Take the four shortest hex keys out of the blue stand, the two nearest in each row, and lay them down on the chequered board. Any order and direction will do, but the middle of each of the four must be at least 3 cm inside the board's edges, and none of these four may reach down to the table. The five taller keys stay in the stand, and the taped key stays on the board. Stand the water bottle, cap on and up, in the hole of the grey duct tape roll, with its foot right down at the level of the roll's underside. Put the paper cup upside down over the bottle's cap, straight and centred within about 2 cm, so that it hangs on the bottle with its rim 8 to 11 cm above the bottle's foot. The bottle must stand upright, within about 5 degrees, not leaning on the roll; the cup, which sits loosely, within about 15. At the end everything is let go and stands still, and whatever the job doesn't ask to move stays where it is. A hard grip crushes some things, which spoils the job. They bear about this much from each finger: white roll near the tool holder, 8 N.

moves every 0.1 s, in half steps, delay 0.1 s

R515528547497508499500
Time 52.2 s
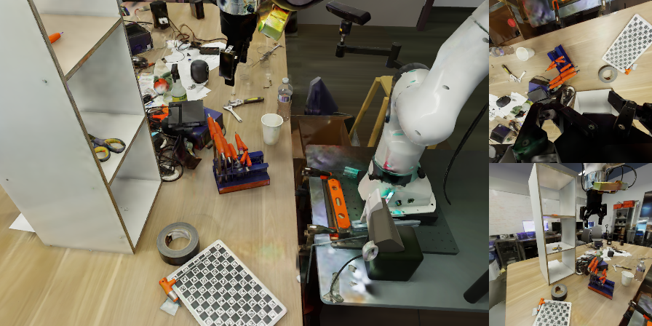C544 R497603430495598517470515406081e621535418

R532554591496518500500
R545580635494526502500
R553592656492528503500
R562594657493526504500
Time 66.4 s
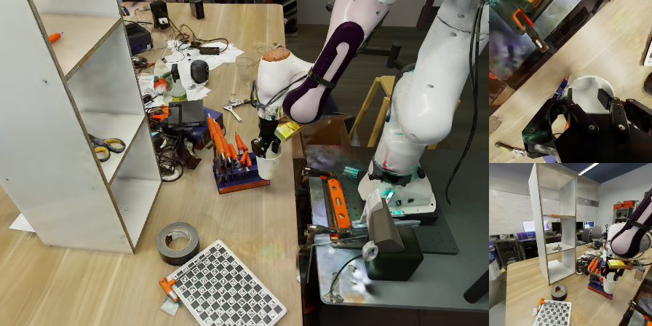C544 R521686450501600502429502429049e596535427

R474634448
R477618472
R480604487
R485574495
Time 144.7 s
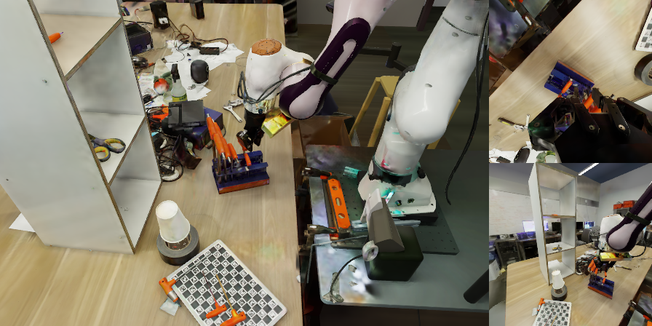C544 R509676453493599509429502430028e598535425

R459530663466536514500
R445546641476524511500
R437562621484516508500
R430578587490504504500
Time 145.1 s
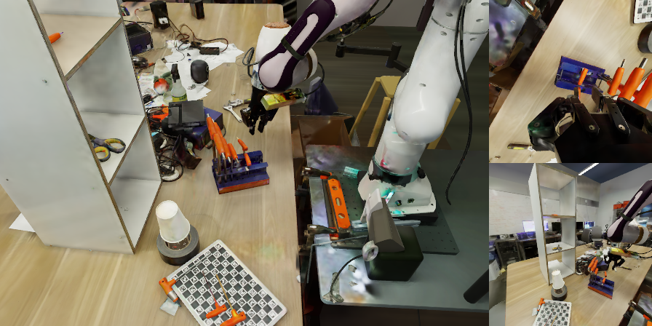C544 R511680474487599493416485448028e591536432

R426588566
R428574548501494502500
R433558533502492503500
R441534523503492505500
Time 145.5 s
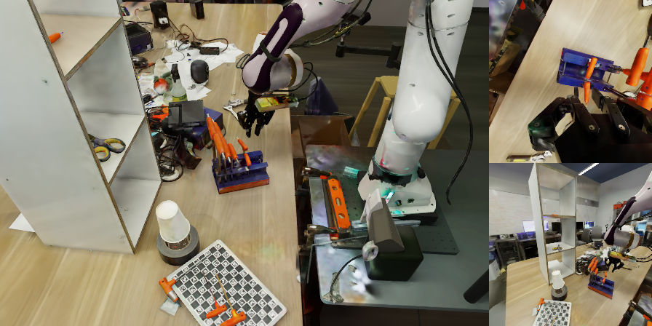C544 R508691481488599490414484452028e578541439

R447512517503492508500
R452500518503492508500
R454494517503492508500
R454494517503492508500
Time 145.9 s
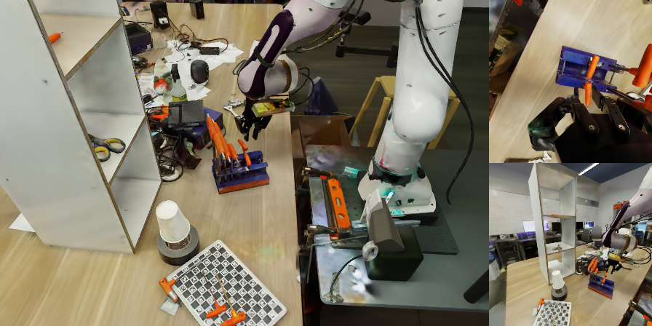C544 R506694482488599490413485452028e573543440

R456494516503492508500
R460498516503492505500
R473502513502494503500
R485508507
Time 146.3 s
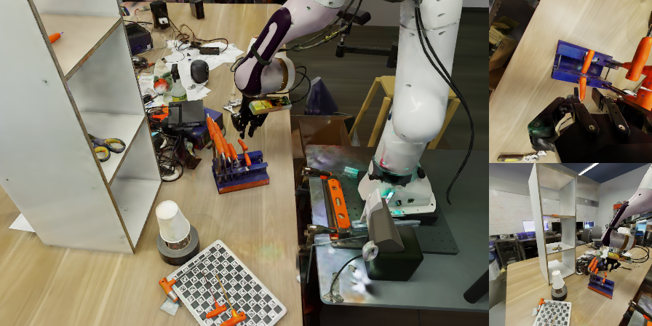C544 R502693483485598491415483450028e572544441

R495508503
R501504502
R503500501
R503496498
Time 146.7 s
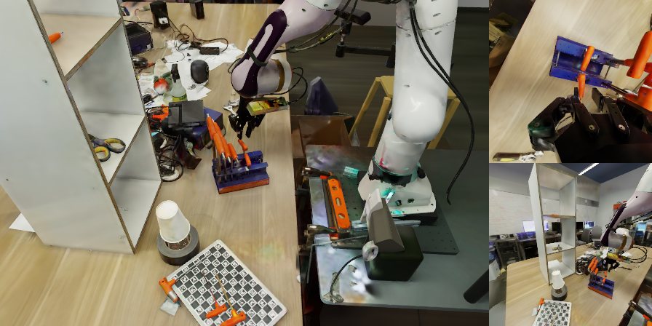C544 R500694484486599491416483449028e570545442

R503494498
R502494496
R502494496
R502494496
R502494496
R502494496
R502494496
R503494498
R505496497
R505498497
R507500496
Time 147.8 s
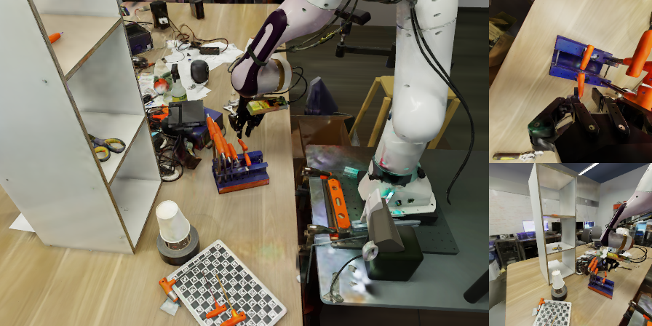C544 R500694484485598491416483449028e571545441

R505500497
hold
hold
hold
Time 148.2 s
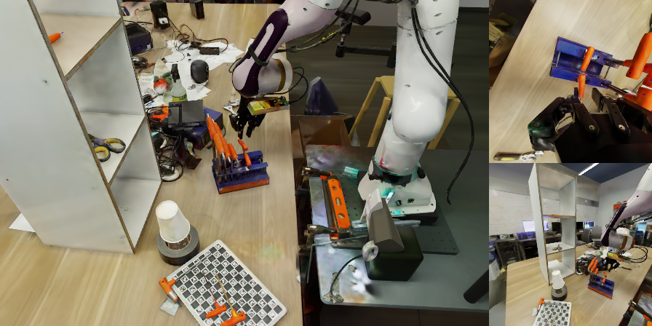C544 R501694484485598491416483449028e571545441

hold
R497520499500504500500
R494538499500508500500
R492556498500508500500
R491572501
R492572505
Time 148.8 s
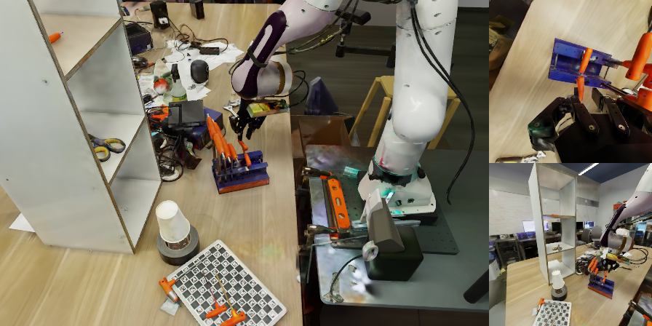C544 R501696482484598491414481452028e570545442

R489564509
R486546511
R481530515
R481520515
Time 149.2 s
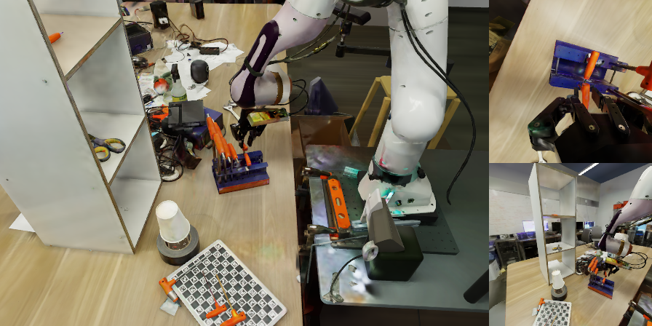C544 R502702481485598491414483453028e566548444

R482516513
R484516512
R486516511
R488516510500498500472
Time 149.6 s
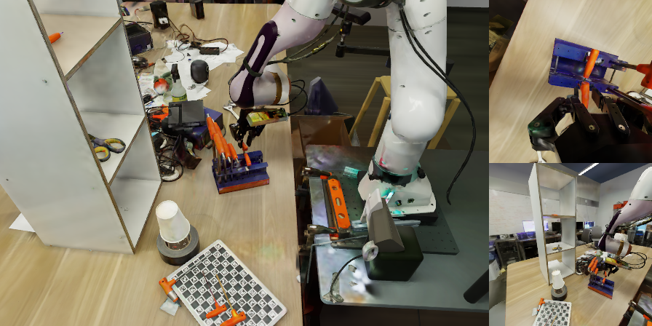C544 R501703482485598491414482452028e565549444

R491516508499500498472
R495510503499500498474
R500500500500500500500
hold
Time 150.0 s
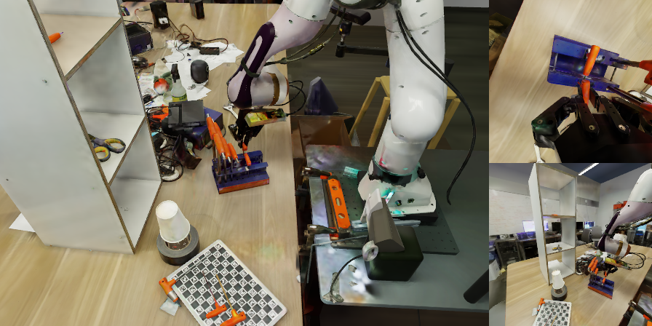C544 R500704483485598491414482452014e564550445

hold
R500500500500500500514
R507474493499502498485
R515450486501502497485
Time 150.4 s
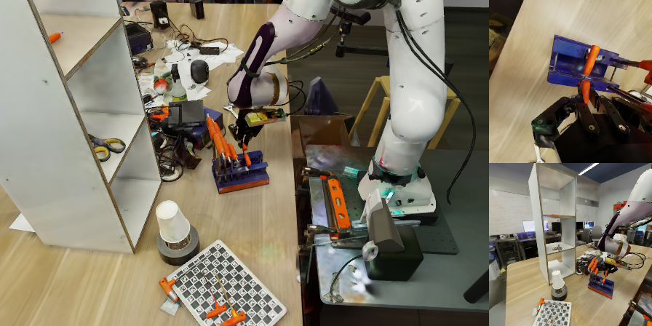C544 R500704483485598491414482452014e564550445

R516436485500502496478
R515424483500502496485
R517416482501502497486
R517416482499502498486
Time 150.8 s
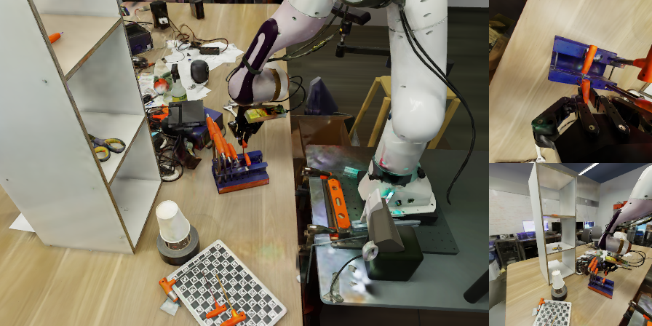C544 R499700484486599491414483452014e566548443

R518416479
R518418479
R520420480
R520424480
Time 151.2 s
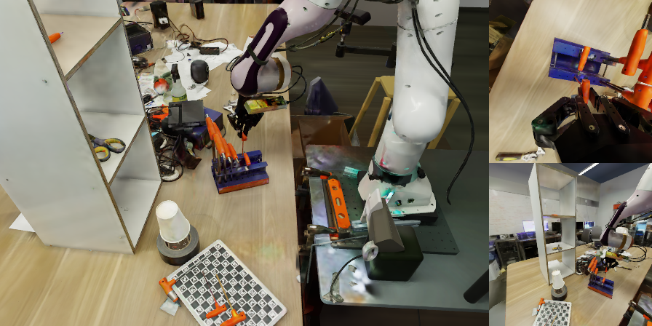C544 R499691484485598491414483451014e572544441

R520426480
R520428480
R522430479
R522430479
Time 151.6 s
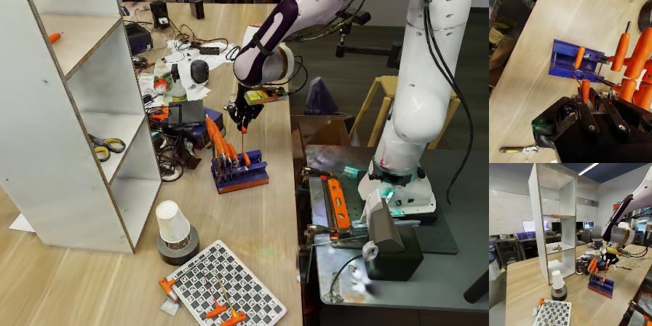C544 R499683484485598491415482451014e578541438

R525430480
R526430481502504496490
R529414482502504496490
R529400482500504496490
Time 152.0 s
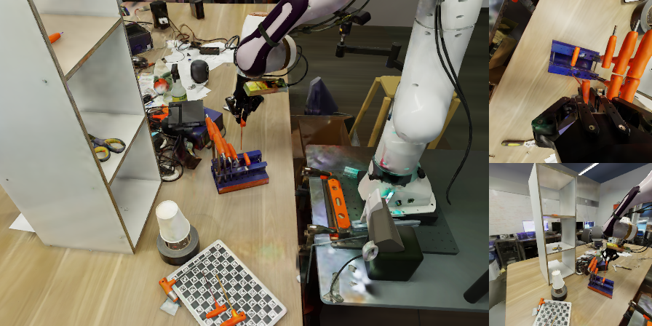C544 R498675483485598491415482451014e584538436

R527390483
R525386487501504497490
R524408456511494491490
R527434424521484484490
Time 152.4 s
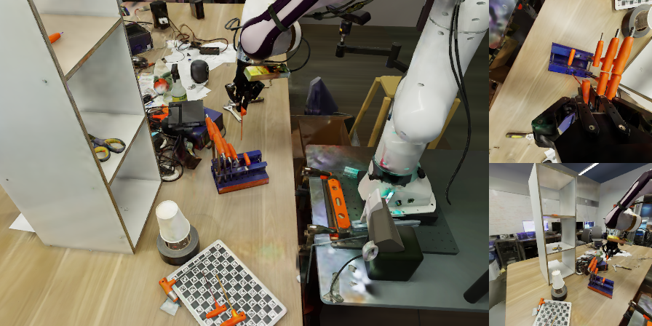C544 R499662482485598491415482450014e593536432

R531466376533470477490
R533490339541462474490
R540504321544456472490
R545508320547456473490
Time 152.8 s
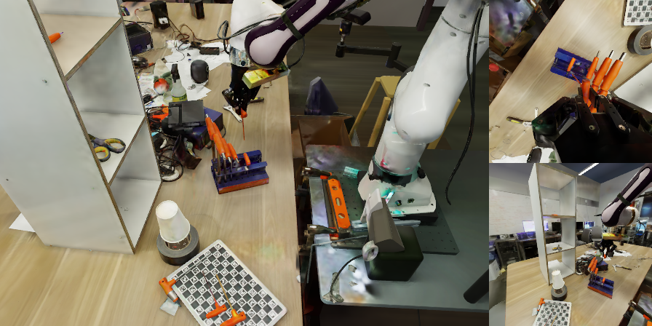C544 R499657466496600504424499435014e599534426

R550508331548456475490
R550506343552456477490
R546512352552456481490
R542520360553454483490
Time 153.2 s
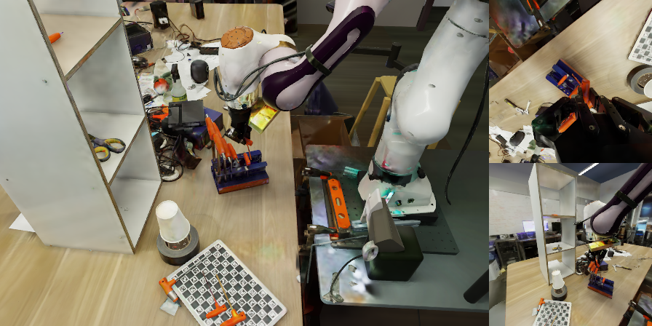C544 R502661437506597525446524420014e600534420

R533534365551454487490
R527548370549454488490
R515564370549454491490
R505574369548454493490
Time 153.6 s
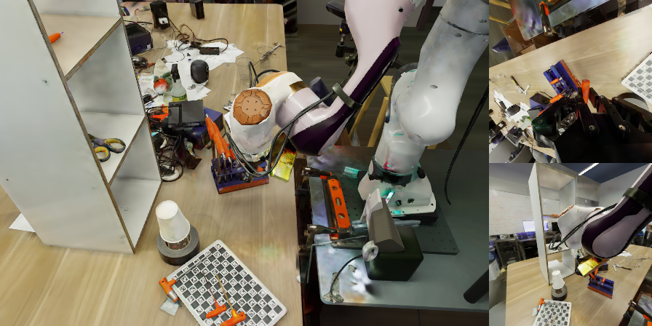C544 R509666413504588548471547416014e595535415

R498586369546454497490
R494596367544454498490
R490602369543454501490
R488604365544452503490
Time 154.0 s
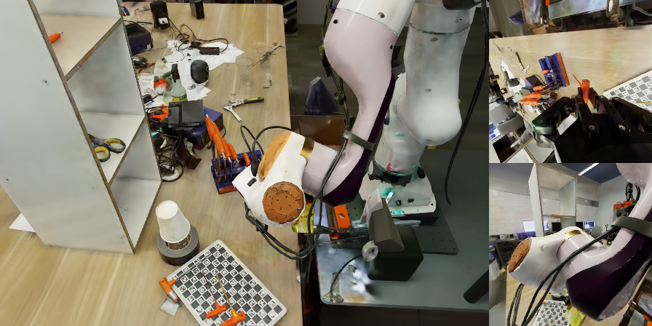C544 R512678392492576564496564423014e576542409

R487604364543452504490
R485602360542450507490
R483600361543450508490
R479598362542450511490
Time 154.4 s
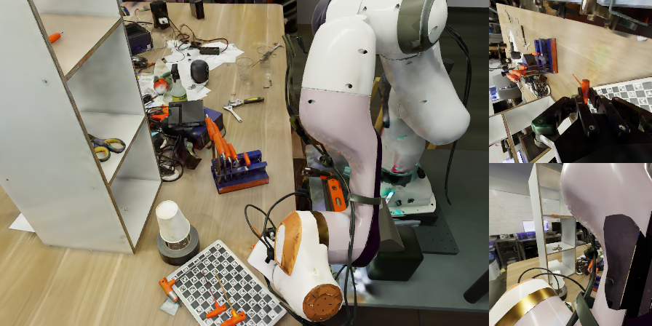C544 R515694370477564573519577439014e557559394

R477598363542448511490
R476596361542446511490
R473590397534458509490
R470582434525468513490
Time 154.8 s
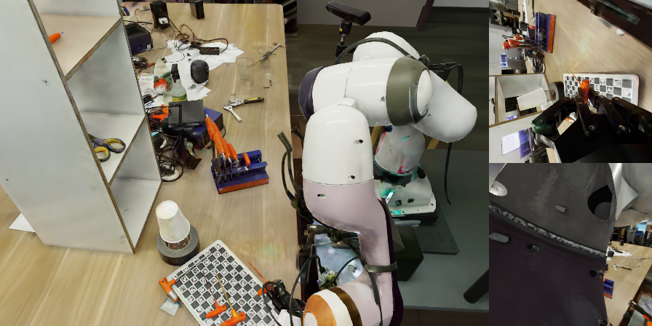C544 R517711350459551575533585460014e552581374

R464556469516482514490
R459530491509488514490
R459506495505492511490
R462500496499492510490
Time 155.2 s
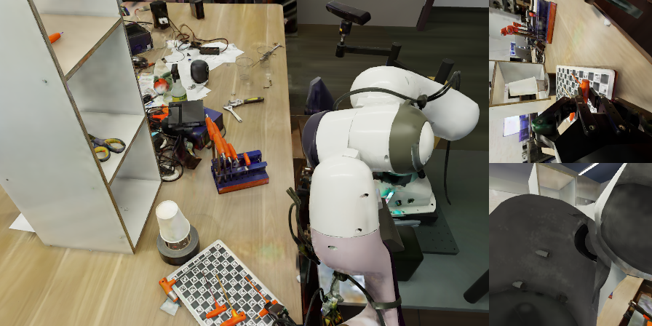C544 R517722344453544576535589470014e554596365

R466498495499490510490
R471498495499490510490
R472498494499490510522
R472498494499490510522
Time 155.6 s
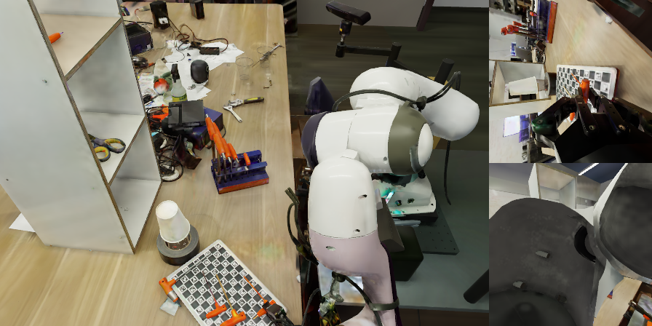C544 R516722344453544577534589470014e554596365

R478498495499492510522
R487494499500496507512
R494490499500498507500
R501490497
